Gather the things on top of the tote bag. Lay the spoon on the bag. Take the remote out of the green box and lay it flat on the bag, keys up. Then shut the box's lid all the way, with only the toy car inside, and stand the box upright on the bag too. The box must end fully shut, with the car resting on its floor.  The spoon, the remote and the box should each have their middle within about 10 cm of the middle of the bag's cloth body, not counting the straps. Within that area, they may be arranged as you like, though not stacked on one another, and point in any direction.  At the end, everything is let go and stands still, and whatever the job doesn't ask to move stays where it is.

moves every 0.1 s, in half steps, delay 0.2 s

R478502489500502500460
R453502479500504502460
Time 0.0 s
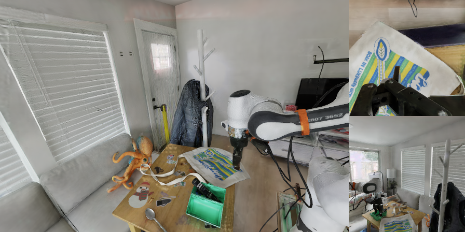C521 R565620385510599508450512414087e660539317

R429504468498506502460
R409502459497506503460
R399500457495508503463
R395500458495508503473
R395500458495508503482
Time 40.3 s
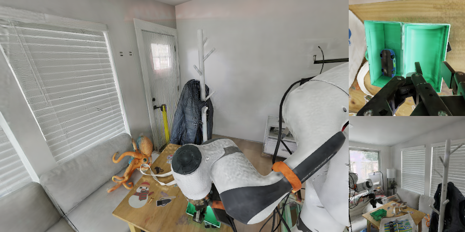C521 R516631344518592534460539417034e618529331

R483502486
R486500491
R487498495
R486496497
R488496497
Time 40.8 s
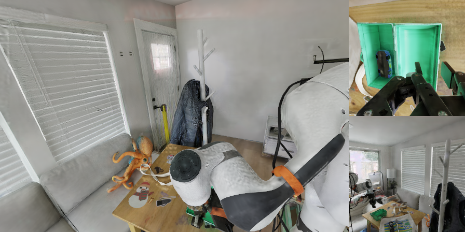C521 R515632342518592535457539419034e616529332

R488496497
R490498498
R494500499
hold
hold
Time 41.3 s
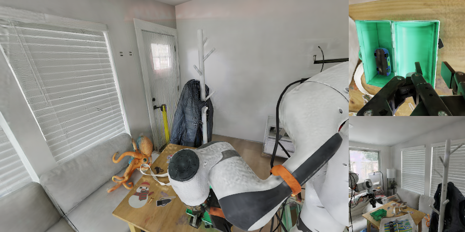C521 R513631341517592534457538418034e615529332

R504498501
R506496501
R505496503
R505496503
R503498503
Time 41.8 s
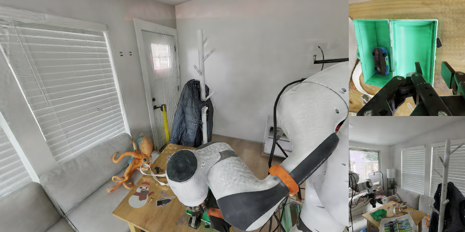C521 R513632341518592534457538418034e614529333

R503498503
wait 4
R500518500
R500538500
R498558500
R496576499
R496576501
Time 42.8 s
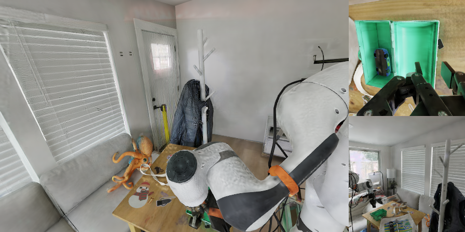C521 R514633341519592535457540419034e613530333

R497570503
R498560508
R498552508
R499540506
R498528502
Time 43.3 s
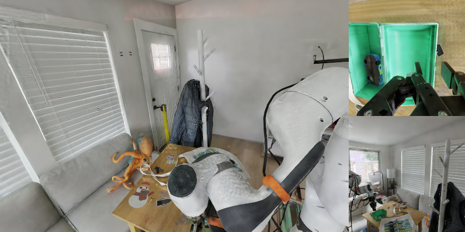C521 R514643343520592535458540419034e610530335

R496522499
R494518499
R494516499
R494516499
R498516500497498503465
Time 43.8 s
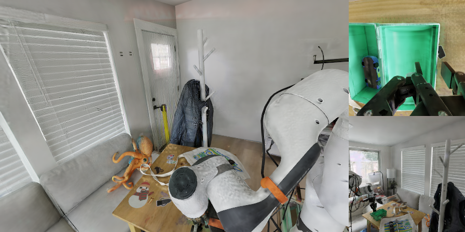C521 R515644343519592535458540419034e609530335

R498512500498498502465
R500506502500498500469
R500500502500498500478
R498498502500500500488
R500498500500500500493
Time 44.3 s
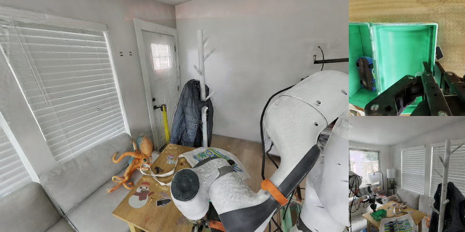C521 R514647343518592534458539418009e609530336

R500498500500500500493
R500498498500500500493
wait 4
R486496480
R475496466
R471496463
R467496462
R471498467
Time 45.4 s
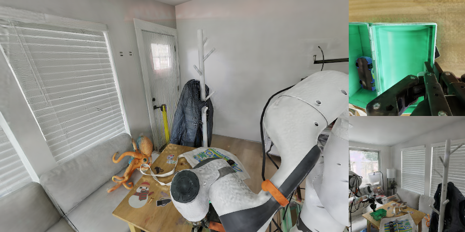C521 R513647341517592534458538418007e608530336

R472498469
R475498472
R482496478
R489496485
R494496490
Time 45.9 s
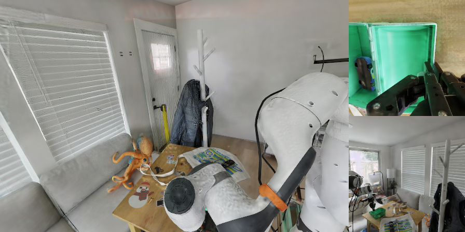C521 R508647335516593534458538417007e604531337

R497496495
R499496496
R498496498
R498496500
R498494502507500495528
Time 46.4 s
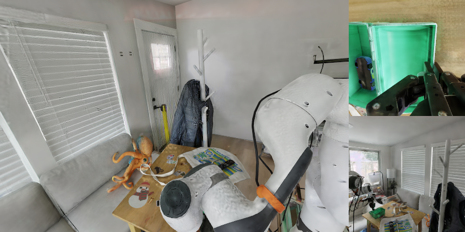C521 R508647334517592534458538418007e601532338

R498490502516500491528
R498490498521500488528
R496492491523500489524
R495496487521500488515
R493500486521500486506
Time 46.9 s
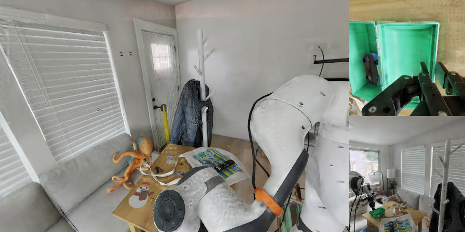C521 R508644335522587544460549422029e597534339

R492500488521500486500
R493500486521500486500
R494504489515500489500
R494506489508500493500
R495508493
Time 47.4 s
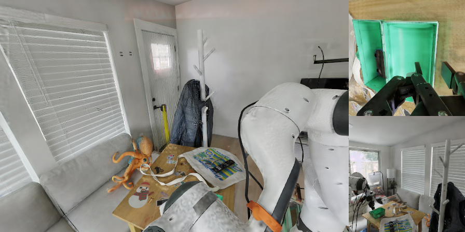C521 R507642334528578556464563431035e588538340

R498506498
R500504498
R502504498
R502502498
R502502498
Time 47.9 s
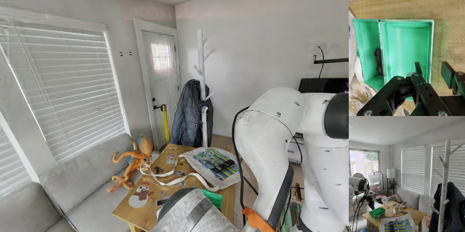C521 R506643333529577557464564432035e585540340

hold
hold
hold
hold
R507506508
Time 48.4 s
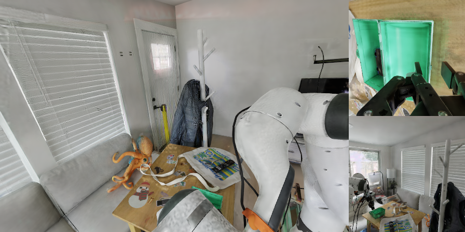C521 R506643333529576558464564432035e585540339

R509512516
R513514523
R516518530
R519514533500498498500
R521510535
R521500535502498498500
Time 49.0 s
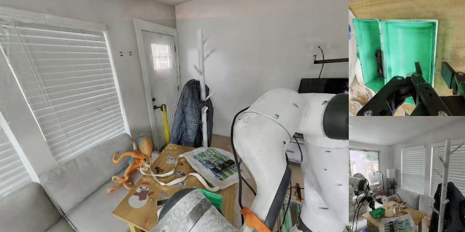C521 R507645336531576557465565433035e585540340

R519490533
R515476526
R512466519
R511456515
R512450511
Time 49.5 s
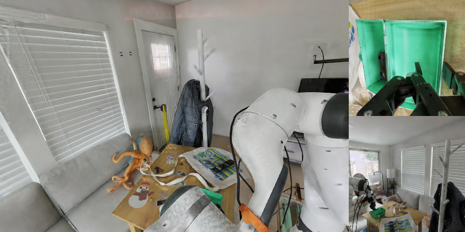C521 R509645340532575558465566434035e586539340

R516442510
R516436510
R518434510
R518432510
R520434513
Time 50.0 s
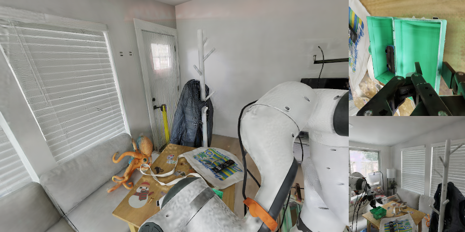C521 R509636341530574560466567434035e590537339

R519436516
R517454514498502498465
R516470510498502498465
R515486505498502498468
R514494503497502497478
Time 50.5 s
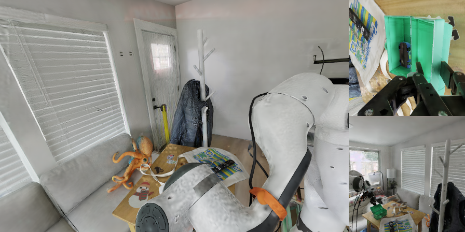C521 R510627343530574560465567434022e595535338

R514496503497502497485
R514494503497502497485
R512494503498500498485
R510496502
R506498499
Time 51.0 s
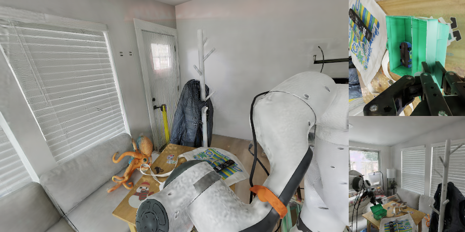C521 R511626343531575559466567434015e596534338

R506498499
R504500499
hold
hold
hold
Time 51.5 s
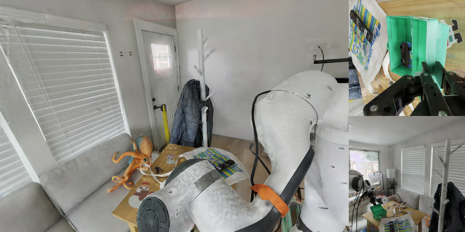C521 R512626343531574559466567434015e597534337

hold
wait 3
R501492506486500509490
R504484511472500516490
R506476518460500522490
R511470523455500527490
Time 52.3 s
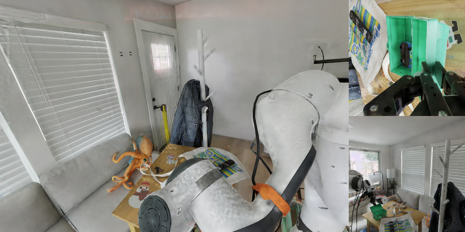C521 R512626343530577556465563431015e601533337

R515472526453498528490
R517474526455498529490
R519476527455498529490
R517478526455498529490
R516482528455498529490
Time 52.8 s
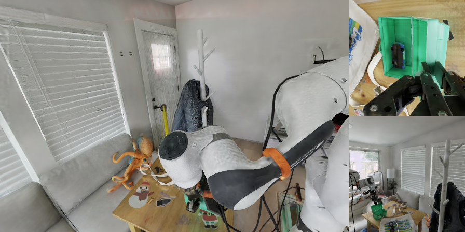C521 R513621347518594529457534416015e618529333

R516484528455500529490
R514488528455500529490
R514490528455500527490
R514494528455500527490
R513496525455500527490
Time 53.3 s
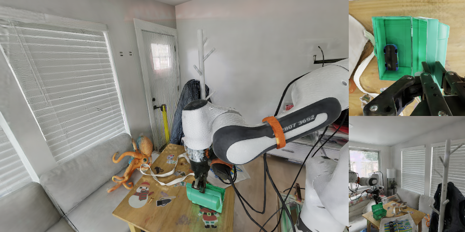C521 R516617352502600499454501411015e632529331

R513500525455500527490
R511502525455500527490
R511504525455500527490
R509506525455500527490
R509508523455500527490
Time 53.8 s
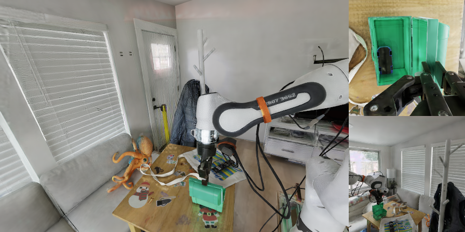C521 R520616358487595470456467416015e638529332

R507510522454500524490
R508512518452500524490
R508512518452498522490
R504518519450498522490
R502520521451498520490
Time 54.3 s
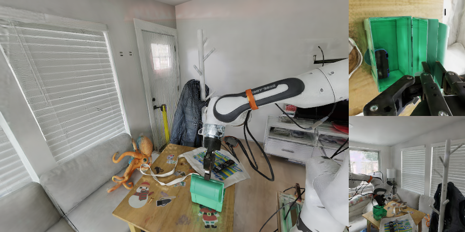C521 R523616363472581448463441428015e640529336

R495518515464498513490
R490516508478498505490
R485510501490498500490
R484504497
R486500499
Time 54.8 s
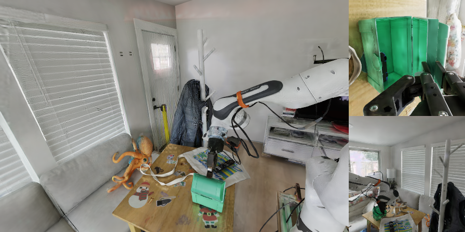C521 R525619366464563431471422444015e636529342

R486500499
R488504499497498497540
R490508500497498497540
R492512500498500498540
R494516499498500498540
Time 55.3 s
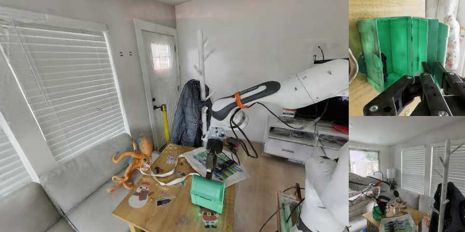C521 R524619365464562430472422445025e635529343

R497518497500500498540
R497522497505500497540
R497524497507500497535
R497528497509502496526
R497528497511502496518
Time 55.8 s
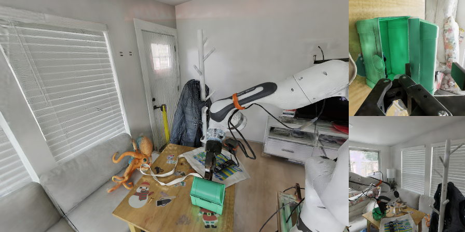C521 R523620364466562429472421445069e633529343

R499532496513502495508
R501534494514502493500
R503534495514502493500
R506528499511502494500
R508524502510504494500
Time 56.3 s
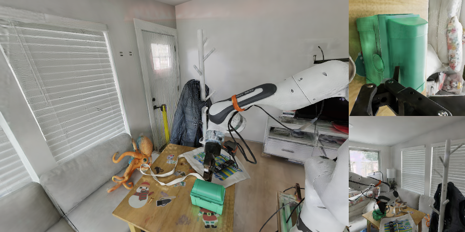C521 R522623362466564431472423442087e633528343

R509520504510504494500
R510520502508504493500
R510518502508502493500
R510518502508502493500
R510516502507502495500
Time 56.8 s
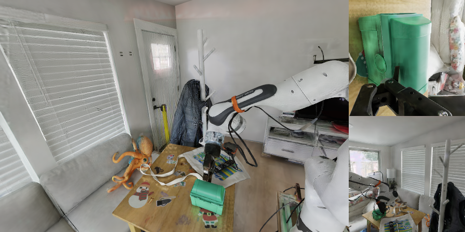C521 R521624362466565432471424442087e632528343

R508510502505502495500
R508502500
R506498499
R504496499
R502496500
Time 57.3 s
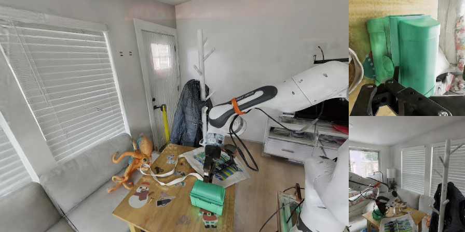C521 R522627362468568434468427440087e633528343

hold
hold
hold
hold
hold
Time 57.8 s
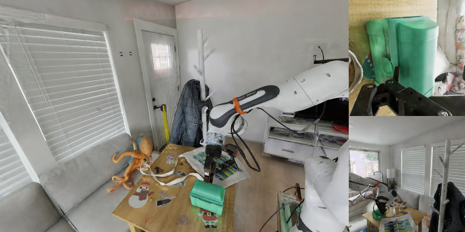C521 R523626362467568435468427440087e634529342

R505504505511500494500
R508508508525498489500
R509508506534498483500
R506504501539498482500
R505502497541500480500
R505502497541500480500
R505504497541502480500
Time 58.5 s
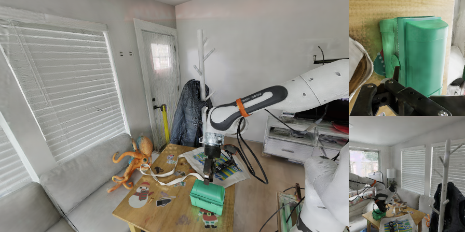C521 R523628364476583449463444426087e636529339

R504508499539502480500
R504510499539502480500
R504510499539500480500
R502508500528500486500
R502506500516500491500
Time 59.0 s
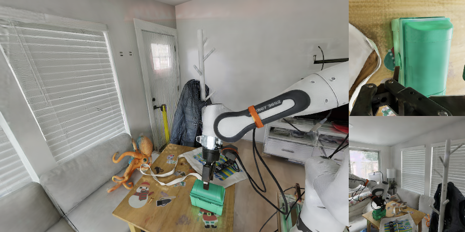C521 R524629363487596474457471414087e638529334

R501504504505500495500
R503504507
R503504507
R502504502
R502504500
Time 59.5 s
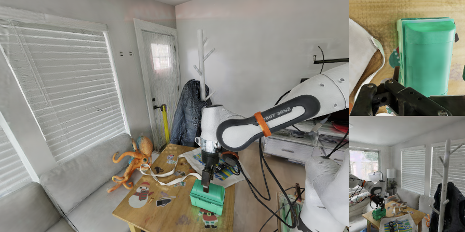C521 R524629363490598481456478413087e638529332

hold
hold
hold
hold
hold
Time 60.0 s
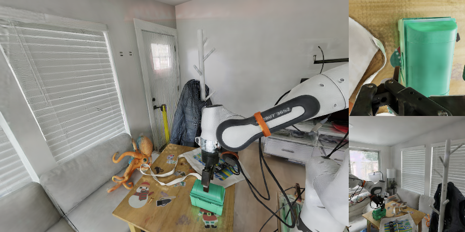C521 R524629363490598481456479413087e638529332

R498512498
R497524497
R497532495
R495538495
R490536492
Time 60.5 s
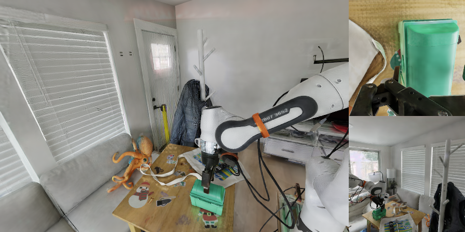C521 R525632363492598480456479413087e637529333

R487532487
R485530484
R485528482501500506500
R485530484499500506500
R487532485499500506500
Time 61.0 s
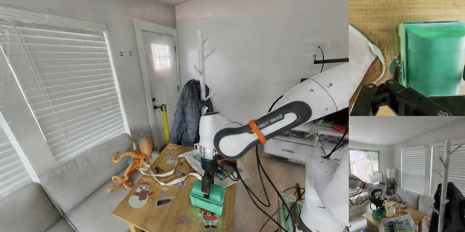C521 R524637362494598481456480412087e634529334

R487524487498502508500
R489516487498502508500
R490510492510502502500
R493506494522502495500
R496506499533502489500
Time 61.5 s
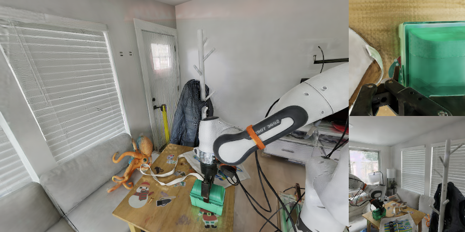C521 R524641361494598482457481412087e631529334

R495506505540502486500
R490502506528504492500
R489498506517504498500
R489498506506504501500
R488496508
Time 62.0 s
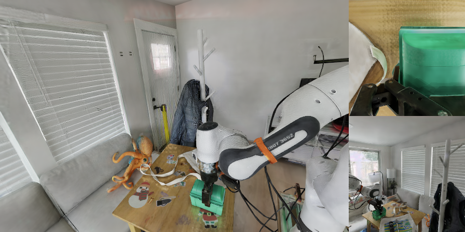C521 R525643361503600501457502410087e631529332

R489496506
R487496503
R487498501
R492500500
R494502499500502502460
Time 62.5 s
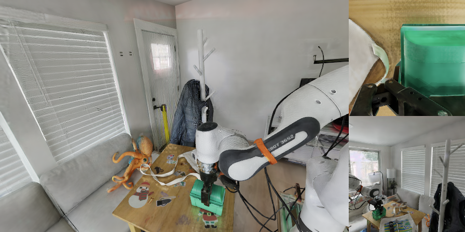C521 R524642362502600501456502410087e630529332

R497502497500500502460
R498500498500500500460
R500500498500500500460
R500500498500500500460
R500500498500500500460
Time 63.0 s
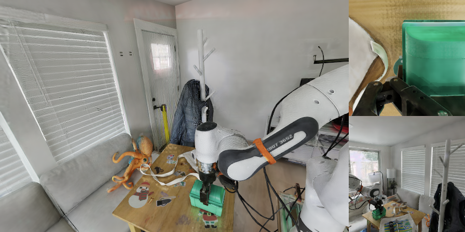C521 R523642362502600501455502411078e630529332

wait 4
R500474498
R500446498
R502424498
R507408497
R511426498
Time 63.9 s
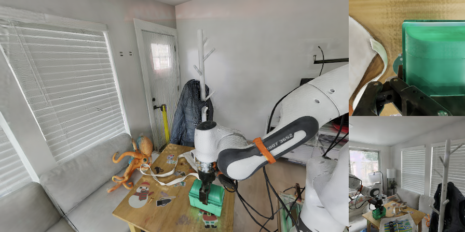C521 R522639362501600502456502410078e630529332

R515448499
R516470500
R516482502
R516486502
R516486502
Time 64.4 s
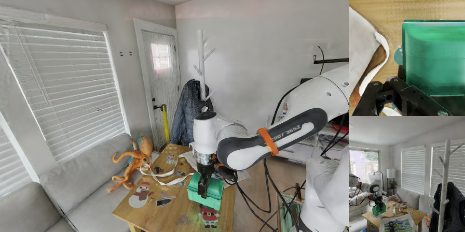C521 R521632362501600502456502410078e633529330

R512486501
R509488498
R505492497
R501498496
hold
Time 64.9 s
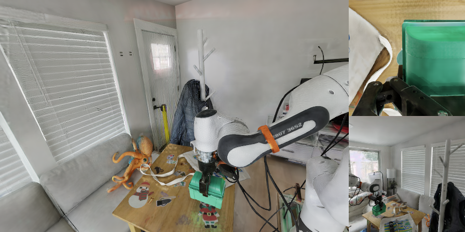C521 R523630362502600502455503411078e634529330

R498504498
R500504500
R500504500
R500504500
R500504500
R500504498
R500504498
R498504498
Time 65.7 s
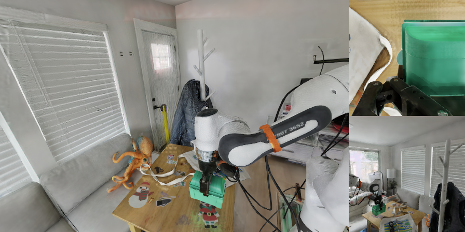C521 R523629362502600502455503411078e635529330

R505494522498488500490
R510482547498476500490
R515474573500466500490
R519468588500462500490
R521470599504458501490
